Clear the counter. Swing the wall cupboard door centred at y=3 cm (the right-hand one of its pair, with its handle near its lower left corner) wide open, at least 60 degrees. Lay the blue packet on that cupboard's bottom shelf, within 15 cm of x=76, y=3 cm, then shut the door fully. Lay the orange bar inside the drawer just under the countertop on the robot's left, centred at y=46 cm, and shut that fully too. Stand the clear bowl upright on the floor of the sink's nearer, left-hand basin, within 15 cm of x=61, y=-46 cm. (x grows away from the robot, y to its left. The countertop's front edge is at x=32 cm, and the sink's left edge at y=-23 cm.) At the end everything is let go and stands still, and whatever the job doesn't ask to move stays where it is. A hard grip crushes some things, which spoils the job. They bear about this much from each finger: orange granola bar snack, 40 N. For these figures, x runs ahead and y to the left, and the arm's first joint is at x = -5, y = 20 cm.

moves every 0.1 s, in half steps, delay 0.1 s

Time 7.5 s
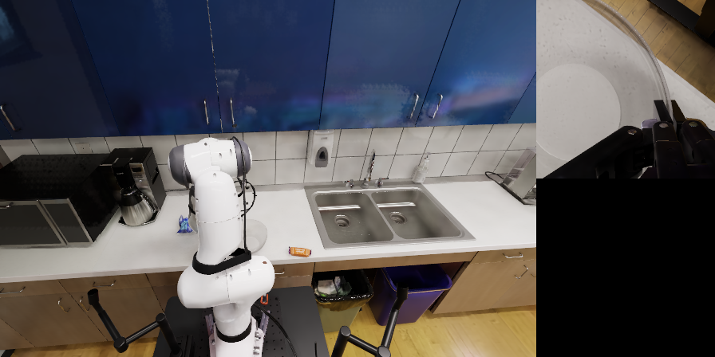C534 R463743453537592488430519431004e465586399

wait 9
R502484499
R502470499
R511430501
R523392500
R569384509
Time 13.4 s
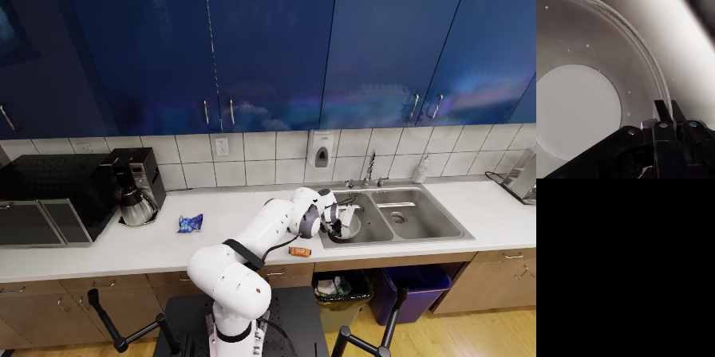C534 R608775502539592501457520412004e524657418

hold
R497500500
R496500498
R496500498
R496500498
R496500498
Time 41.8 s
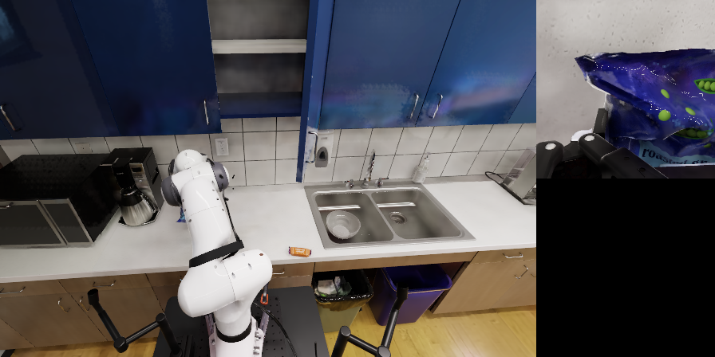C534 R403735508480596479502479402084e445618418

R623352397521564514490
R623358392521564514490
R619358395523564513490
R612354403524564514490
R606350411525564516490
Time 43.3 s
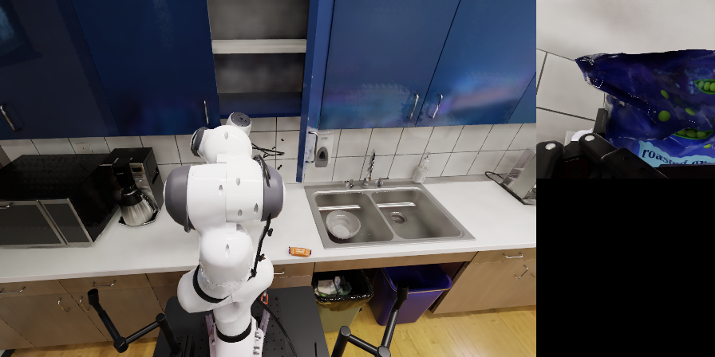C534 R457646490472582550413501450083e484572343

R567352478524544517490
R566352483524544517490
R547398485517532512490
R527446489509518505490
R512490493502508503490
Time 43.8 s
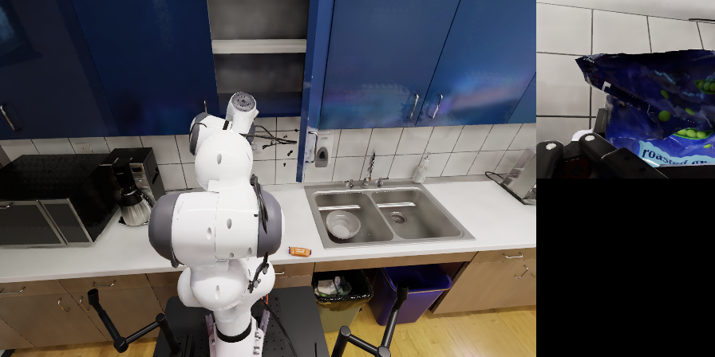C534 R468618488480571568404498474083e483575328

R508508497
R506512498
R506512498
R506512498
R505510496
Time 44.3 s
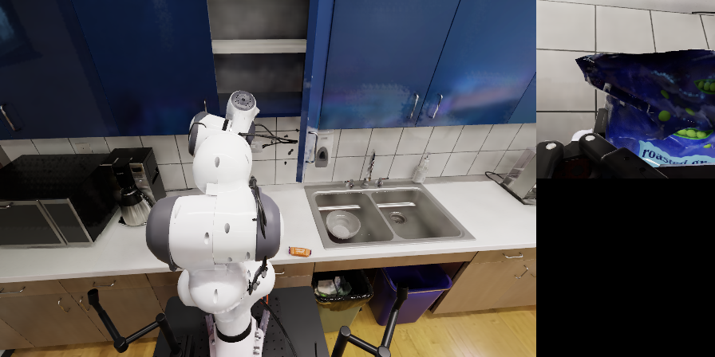C534 R468616488480570568403497476083e482575326

R503506498
hold
hold
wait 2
R518446501508512504490
R537396504515526509490
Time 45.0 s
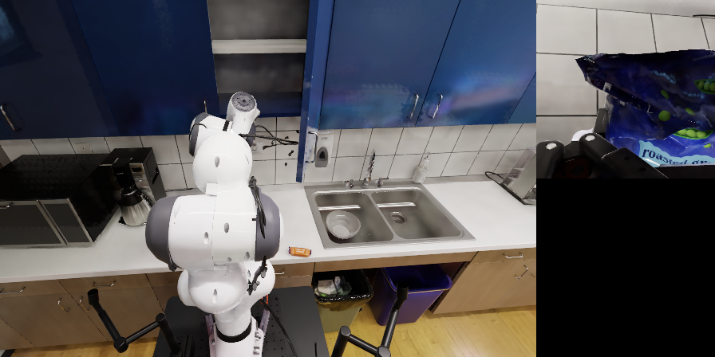C534 R469618488481571568403497476083e482575326

R552352507518534513490
R557330508521538517490
R557334526521538517490
R555348543518538516490
R547376578516532513490
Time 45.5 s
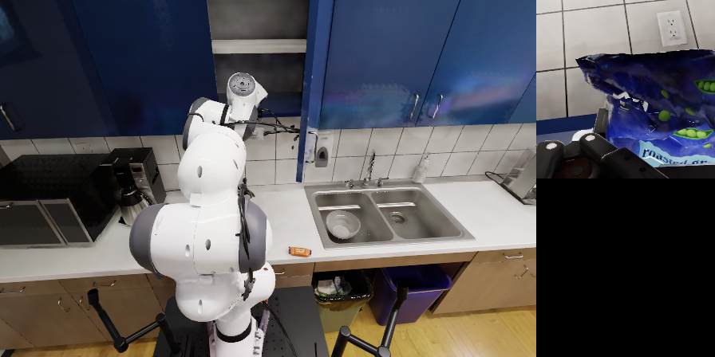C534 R479592490492559580401489498083e477576324

R540398611513526513490
R531432642510518510490
R526456661508514507490
R518478667505508503490
R512488669507504502490
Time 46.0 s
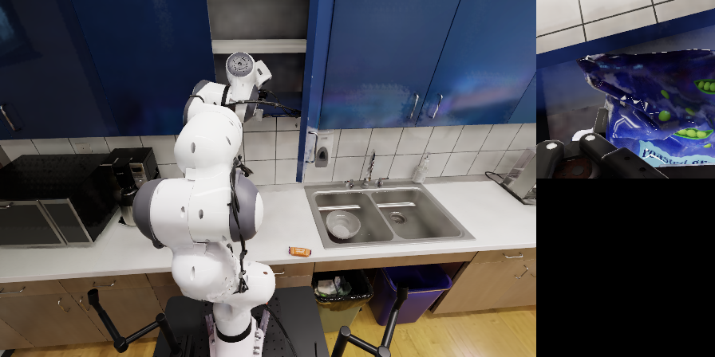C534 R485577506500552586402483510083e474573338

R508492665506502501490
R507492663506502501490
R505496654506502501490
R504498650507500502490
R503512623506500501490
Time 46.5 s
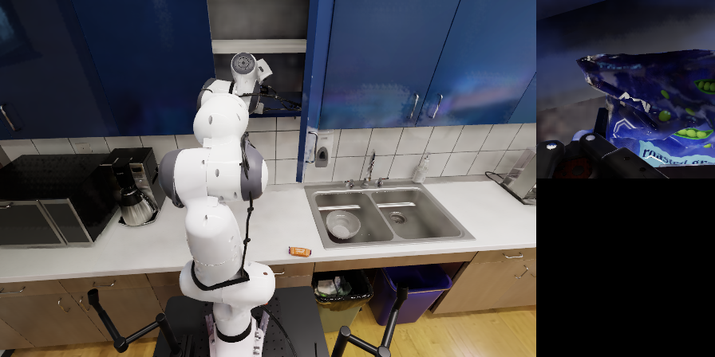C534 R486579532501550587402482512083e476572362

R503524600
R500534571
R497538551
R496528534
R495518522
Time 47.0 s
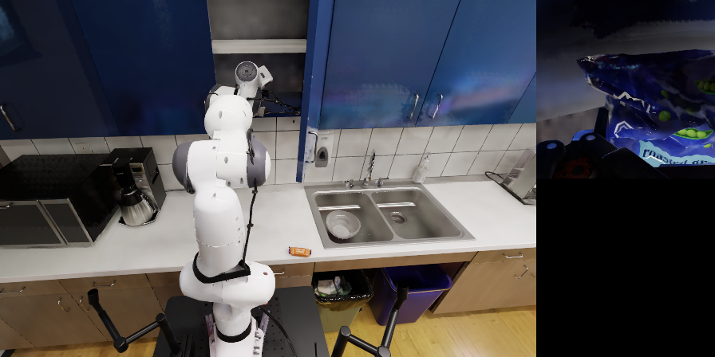C534 R487588546501549587402481512083e477574375

R494506512503500500514
R493500508503500500505
R495500507502500499505
R494500505
R494500505
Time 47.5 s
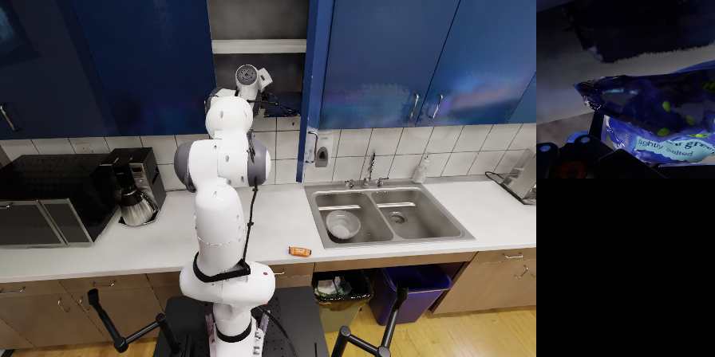C534 R487589547501548588403481512087e478575377

R494500505
R495502504
R497502505
R497500502
hold
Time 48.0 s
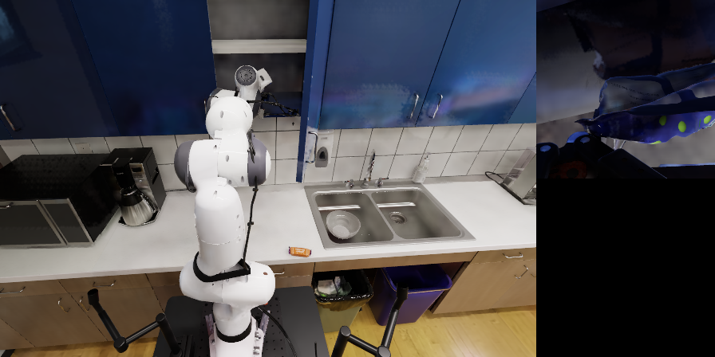C534 R486589547501548588402482512087e478575377

hold
hold
hold
hold
hold
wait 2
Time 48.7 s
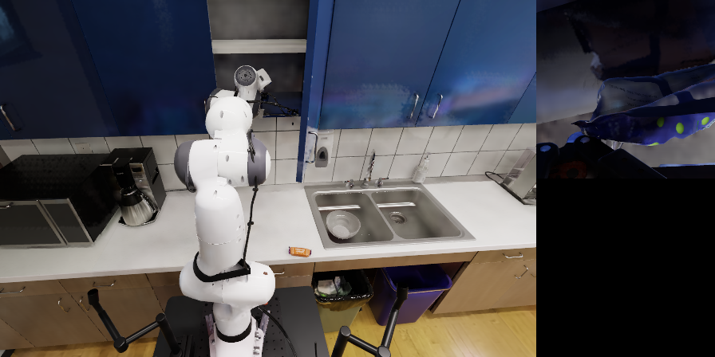C534 R486589548501548588402482511087e477575378

hold
hold
hold
R500490490
R501480482
R501460456
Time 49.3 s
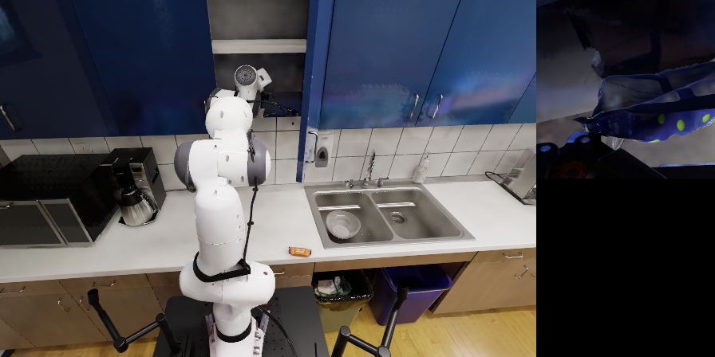C534 R486589548501547588402482512087e477575378

R501444433
R498440402494496499500
R497446374493494498500
R496474340488488492500
R494502316484482487500
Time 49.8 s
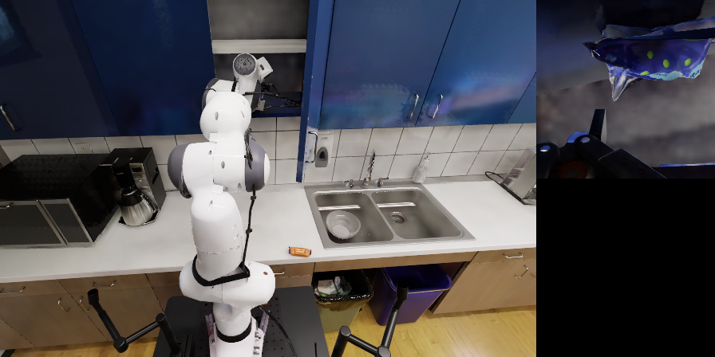C534 R487575537502545589402483511087e477573367

R490524298484478482500
R489534289484474482500
R483542286485474484500
R479546287486474486500
R474548288488476489491
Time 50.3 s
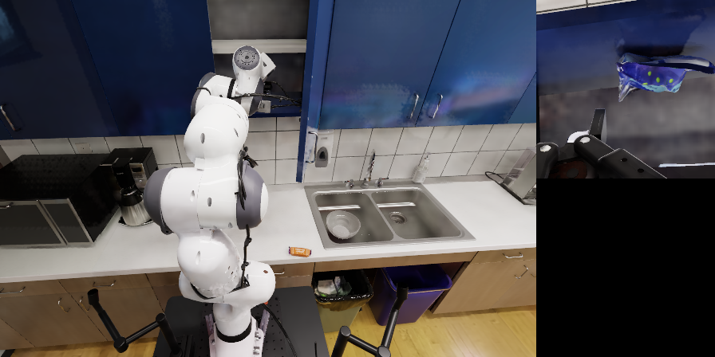C534 R489573506499551586400494503087e476573339

R470550292490476490491
R465552295491478492484
R462554298492480493491
R459556300496482495482
R459556300496484495490
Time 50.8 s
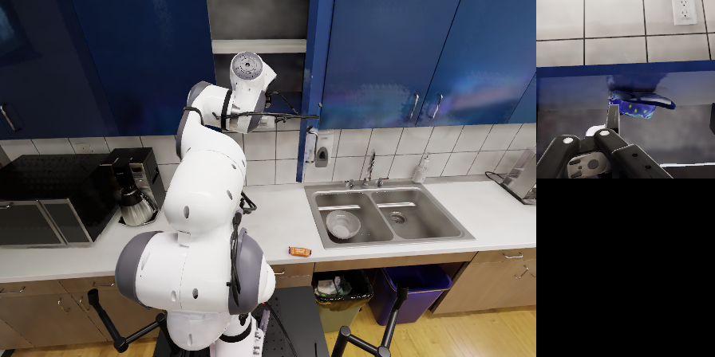C534 R487576475494555583400498495069e476582311

R461558303496486495482
R465558305496486495490
R485558308498484494483e493670378
R503558311498484494492e495674394
R536558321499482493488
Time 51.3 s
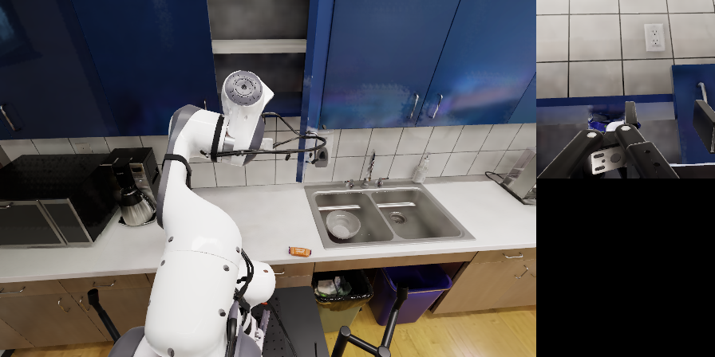C534 R482581437487557581401497487043e475608284

R555554331499478493495
R580550350499474493493
R594546364499470493500
R605540378499468493500e510558484
R607530384499468493500e509528493
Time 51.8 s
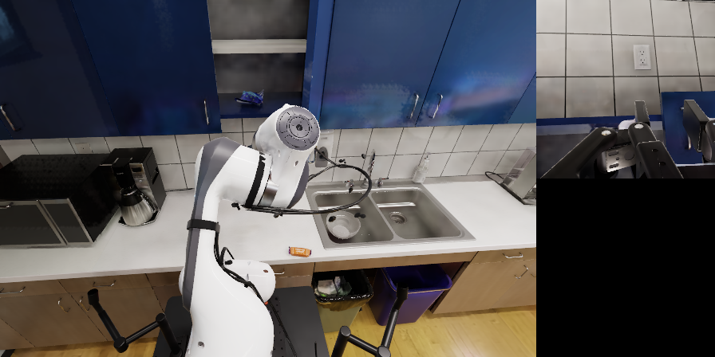C534 R498587408478556580403496476032e480631274

R613522408500468490500
R616516428498470488500
R607512474497472490500e539438520
R595506514495472491500e553416532
R587502548494474489500
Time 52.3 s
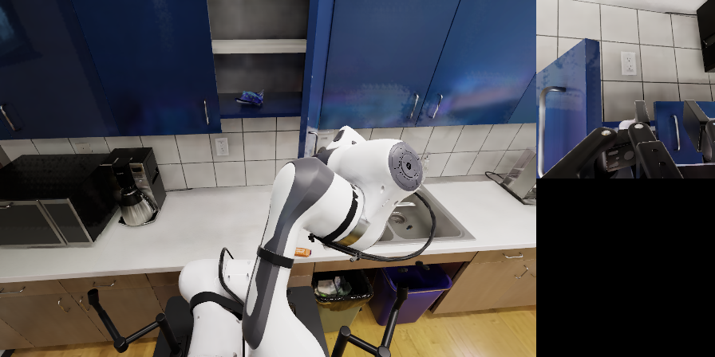C534 R522592393466553577408497461032e487635274

R581500563493474488500
R580498569493476488500
R580494569496476488500
R576492560497478490500
R571490554500480490500
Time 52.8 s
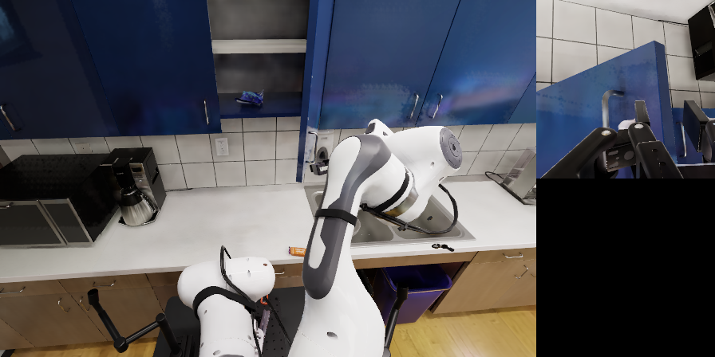C534 R539595405457555571413496451032e502623281

R550488537500484490500
R533488522500486490500
R514488504500488490500
R502488493500490490500
R494490489500492490500
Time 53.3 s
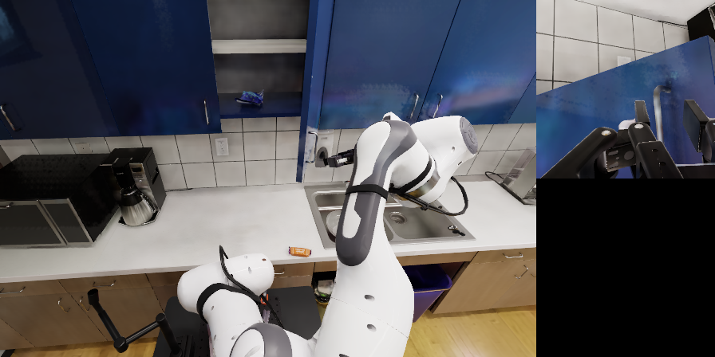C534 R549595413454555569416497447032e513617288

R491490489501492492500
R490492490499492493500
R488492492499492493500
R491492495499496496500
R490492497
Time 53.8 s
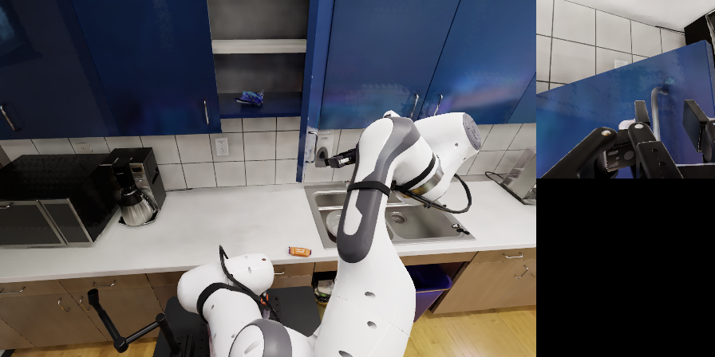C534 R549594412454557568417499444032e513616289

R493494498
R495498497
R498500497
hold
hold
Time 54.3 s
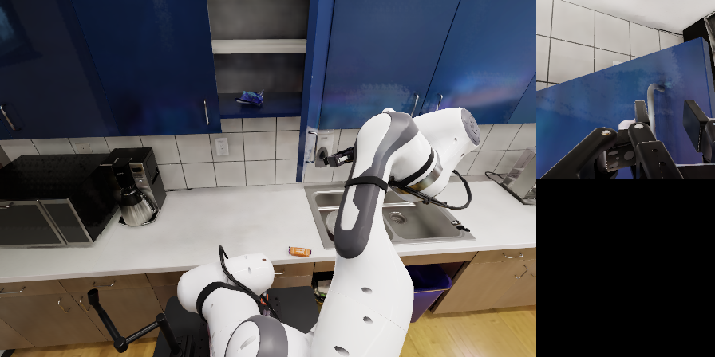C534 R548593412454558567417500444032e512615289

hold
hold
hold
R498504501
R498504501
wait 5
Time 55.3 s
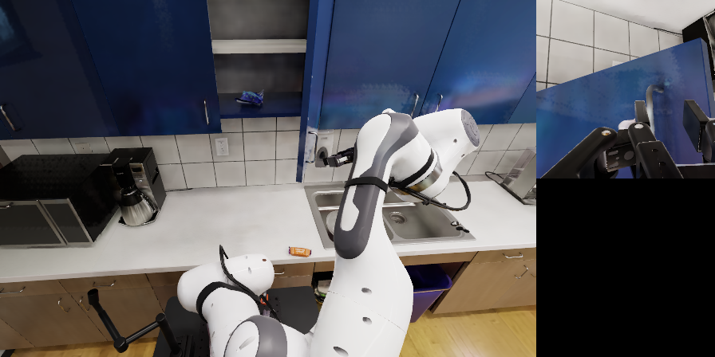C534 R548594412454558567417499444032e511615289

hold
R490498529502498499500
R479498557
R482498558
R472494571502498499500
R464490574
R465488569
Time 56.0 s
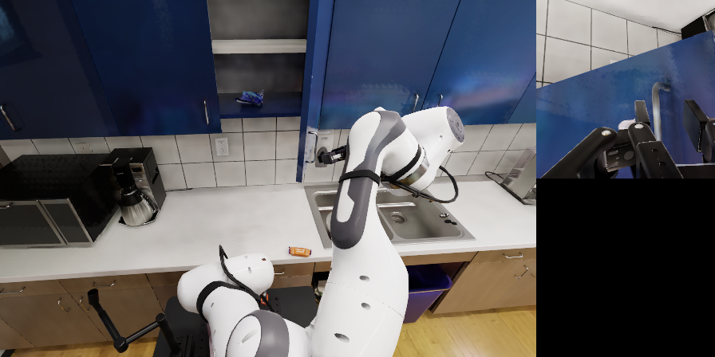C534 R545595418452558566418499442032e512613291

R469488558
R477488541
R484486528
R491484520501502502468
R492484516501502502468
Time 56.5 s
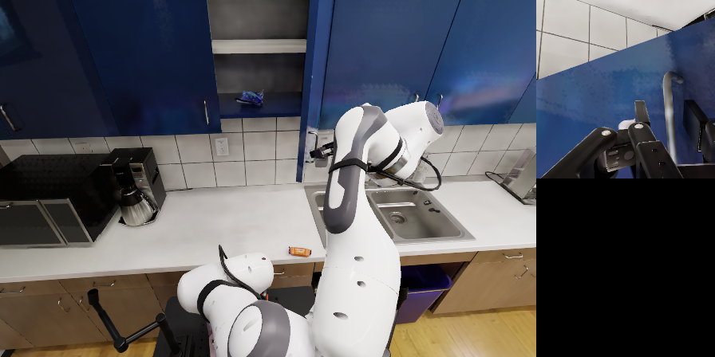C534 R541595425452558566419500441032e513611293

R494484515501502502472
R494484515501502502482
R498484517503504500492
R499484518503504500493
R499484518503504500493
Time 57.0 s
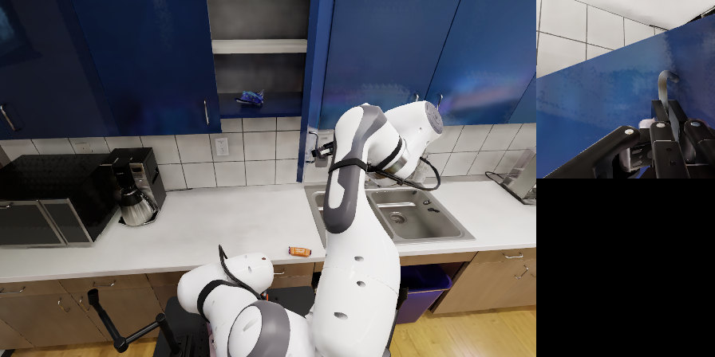C534 R540595425451558565420499441007e513611293

R499484518503504500493
R499484518
R499484518
R499484518
R499484518
R479484522503508500493
R460484527503510500493
R435484537503514500493
R415484544504516502493
R408484548506518501493
R405484555507518502493
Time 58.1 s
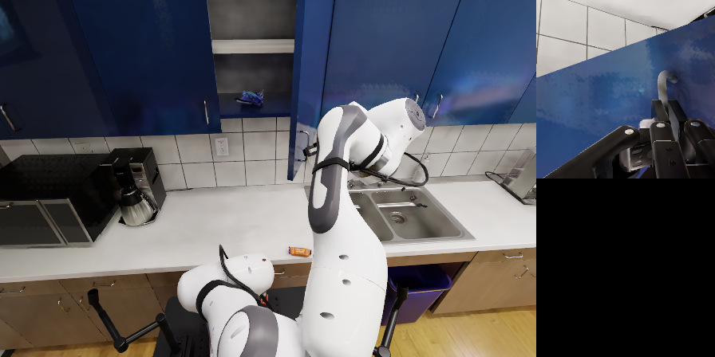C534 R531595427454560566417499444007e509610291

R408484558507520502493
R415484557507518502493
R420484561508520501493
R423484564508520501493
R429484562508520501493
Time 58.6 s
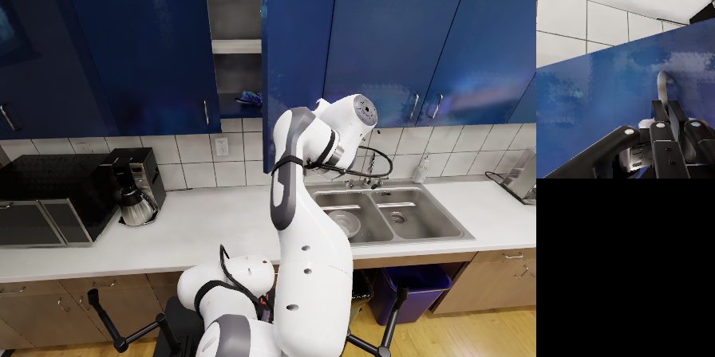C534 R515595434459560569414498450007e503609289

R431484565507520499493
R434484568506520501493
R438484567504520499493
R439484571504520499493
R439484574504520499493
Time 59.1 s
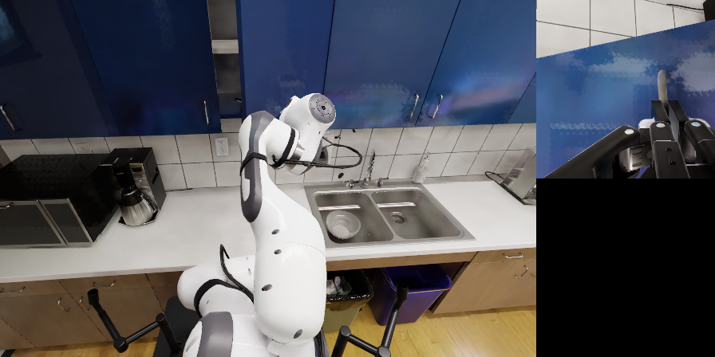C534 R500595445465558573410498457008e500606290

R443484573504520499493
R446484576503518498493
R447484581503518498493
R449484581503518498493
R450484585503518498493
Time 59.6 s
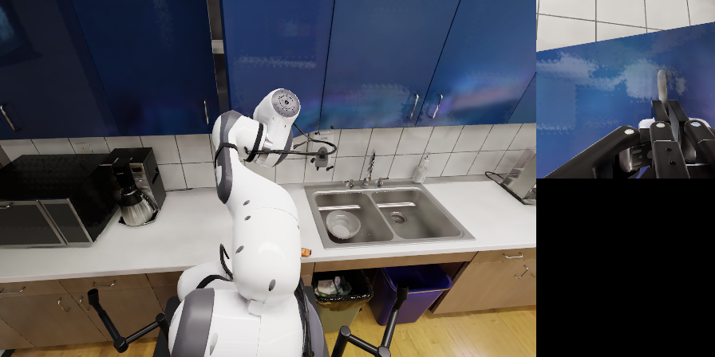C534 R488595457471558576406499466007e496598295

R453484589502518499493
R456484586502518499493
R458484592502516499493
R461484595502516499493
R462484594500516497493
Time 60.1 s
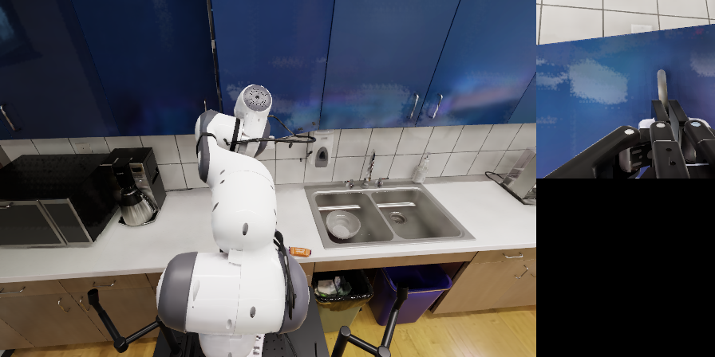C534 R477595473479557579403499475007e491586307

R466484599499516498493
R467484603500516497493
R470484600500516497493
R473484598500516497493
R478484589500514497493
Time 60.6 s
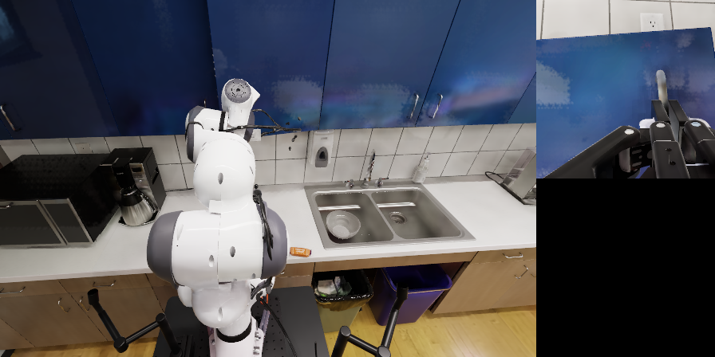C534 R471595487485558580402499483007e485578320

R487484567500510497493
R489484557502510496493
R493484546502510496493
R495484539502510496493
R496484534502508496493
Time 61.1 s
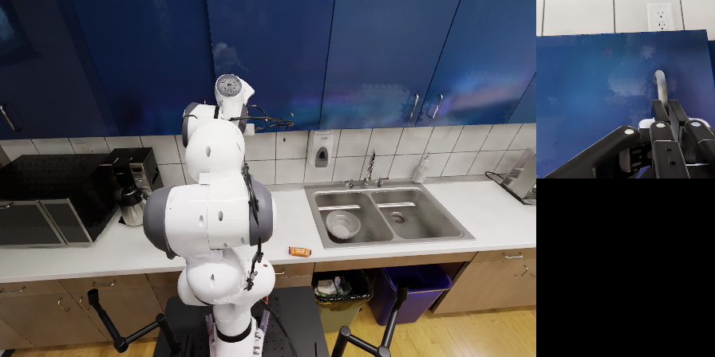C534 R467595500490558581401498489007e479573332

R496484531502508496493
R497484525502506496493
R497484522502506496493
R499484521502504496493
R499484521502504496493
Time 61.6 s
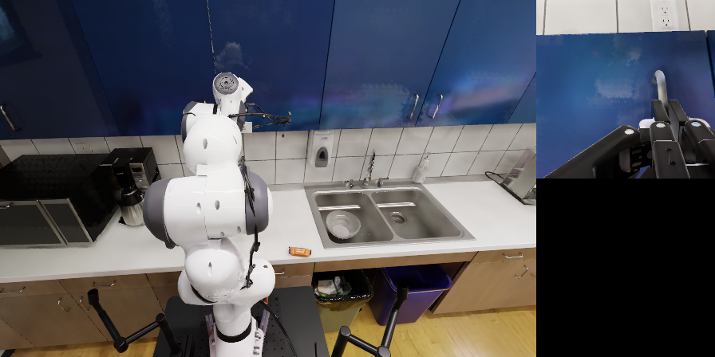C534 R466595505491558581400498491008e478572337

R499484521502504496493
R501484520502504496493
R501484520502504496493
R501484520502504496493
R501484520502504496493
R501484520502504496493
R501484520502504496493
R501484520502504496493
R501484520502504496493
R501484520502504496537
R501484520502504496537
R499484518502504496535
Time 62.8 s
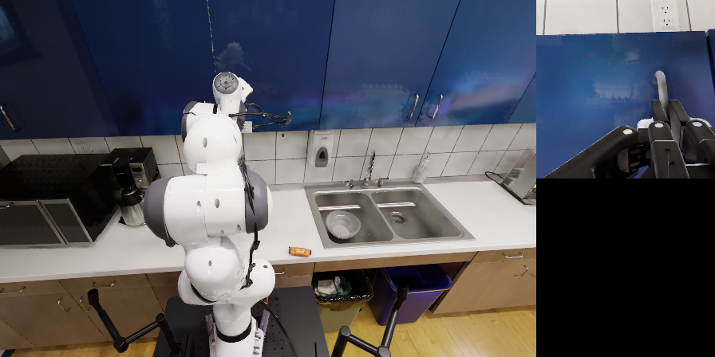C534 R467596505492559581400498491014e478572338

R490474513505502496525
R485470504506500498516
R486474498504500499506
R492486493
R498494494
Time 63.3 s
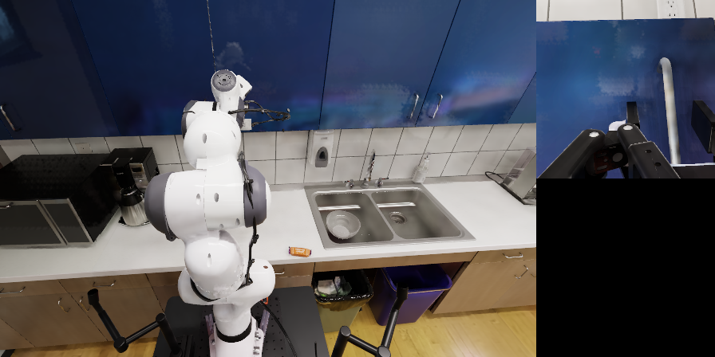C534 R467594508494558581400499493044e477572341

R502500493
R502502493
R502502493
R499502493
R499502493
R501506479
R503510465
R504518425499498498500
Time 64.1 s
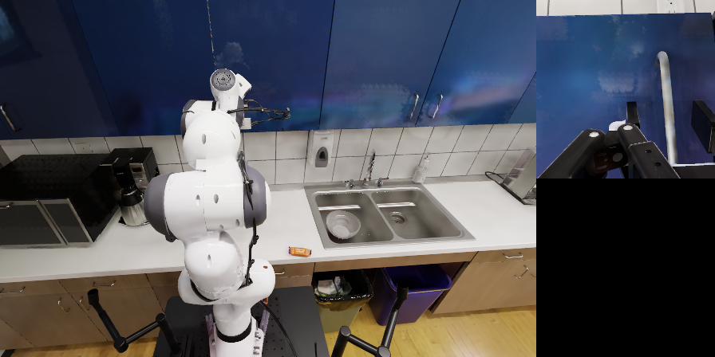C534 R466593508494557582400499493044e477572339

R507526390
R493568375484494492505
R480608372470490485505
R463646396457486481511
R455666424451482477507
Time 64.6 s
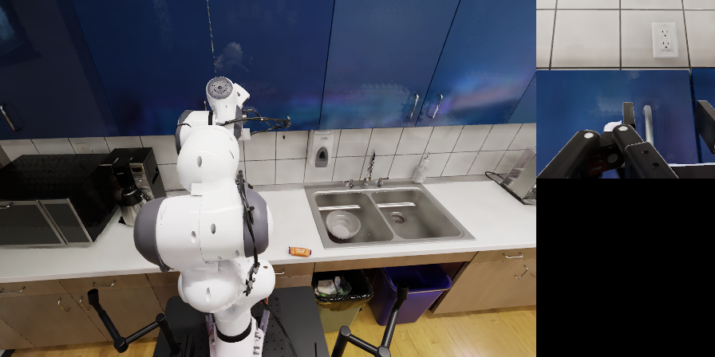C534 R466600493494562578400501491049e478575327

R451676445447480475512
R448678457444478475507
R446676464444478475511
R441674468444476475506
R435670467446476474523
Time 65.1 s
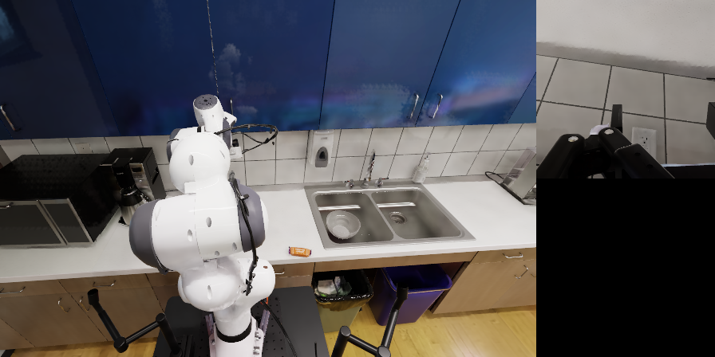C534 R457635479500586551403512480067e476574329

R432668462449474474519
R426662459450474473516
R423658454455476472506
R418654448459478471500
R414650443464478470500
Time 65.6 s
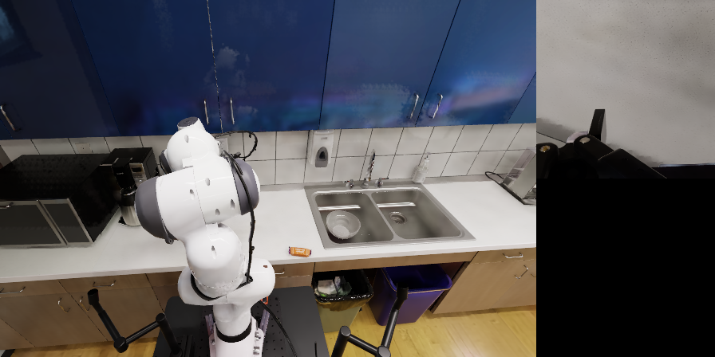C534 R447663471511596526409520463088e473571343

R411644436468478469500
R408642430472478468500
R405636425477478467500
R403634419481478467500
R400628416485478466500
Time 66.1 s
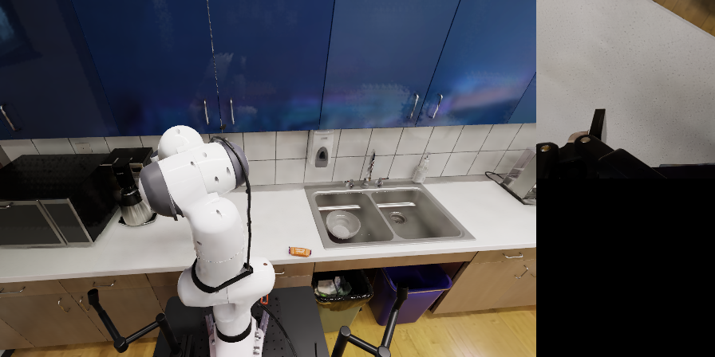C534 R430693456530595511423531445087e466572361

R398624413488476466500
R395620412491476466500
R393620411494476464500
R392620409497476464500
R391622408497476464500
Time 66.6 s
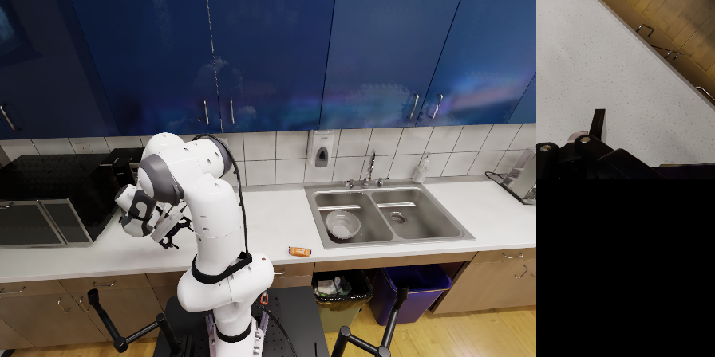C534 R414713440546587514439543433087e457577377

R396630411499476463500
R403638416499474460500
R419654427502474458500
R435670437504474456500
R466684461506474457500
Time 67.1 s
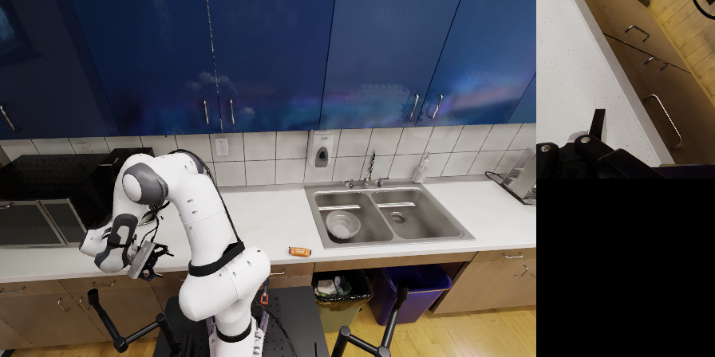C534 R395737421561575526466555424087e433597392

R488694479509474460500
R518694503511476463500
R536688520511478466500
R549680533512480467500e426686490
R552672540514480469500
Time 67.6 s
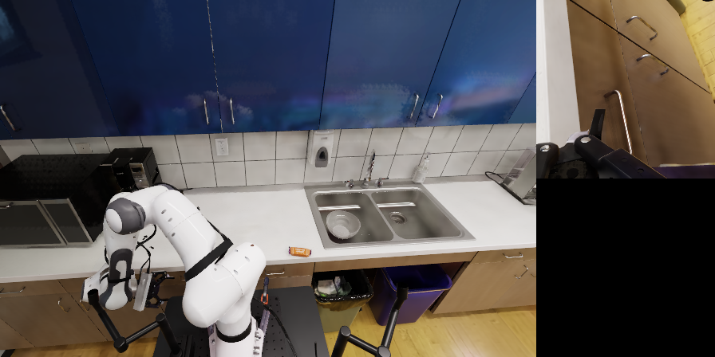C534 R397770417569560541491563423087e412626395

R538630557511484476500
R523592571509488483500
R505548567508494488500
R496518557505496491500
R492504535501496492500
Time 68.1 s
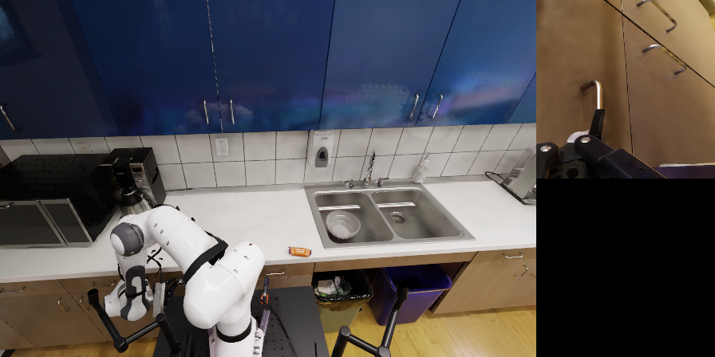C534 R404791427571551548502567426087e407647396

R495500517498496491500
R499500506498496491500
R504502502498496491500
R506502501497496490500
R506502501497496490500
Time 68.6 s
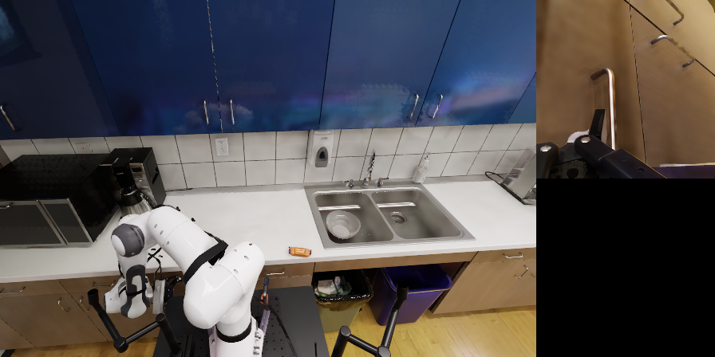C534 R402791430571551549502568427087e407649396

R506504501498496491500
R502504499501498494500
hold
hold
hold
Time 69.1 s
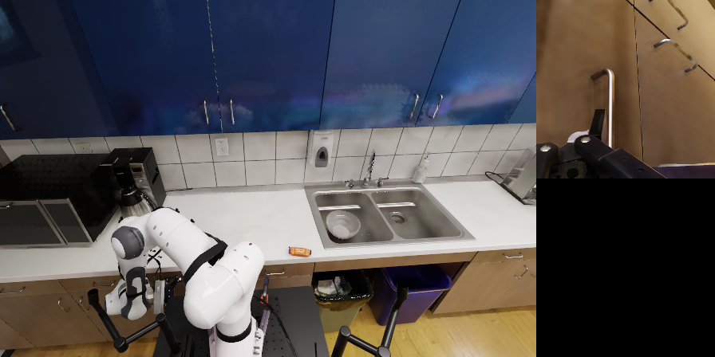C534 R403792431572549550506567426087e407650395

hold
R503496498
R505498496
R503498498
R503498498
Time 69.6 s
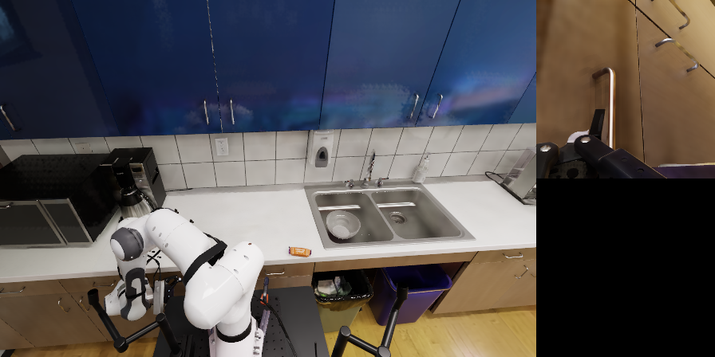C534 R403792431572548550506567426087e406651395

hold
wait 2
R500502516
R498508530
R497512538
R495514529
